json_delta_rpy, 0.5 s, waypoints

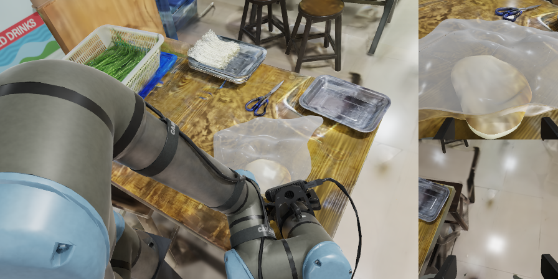R 374 -430 437, 49 0 -87, 1 -100 0, 88. L 254 40 59, 70 34 -63, 51 -86 10, 88. Camera -101 0 768, 54 31 -79, 31 -94 -15

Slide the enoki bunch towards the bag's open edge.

{"left": {"position": {"x": 28.0, "y": 14.5, "z": -28.4}, "rotation": {"roll": 0.1, "pitch": 0.0, "yaw": 0.6}}}
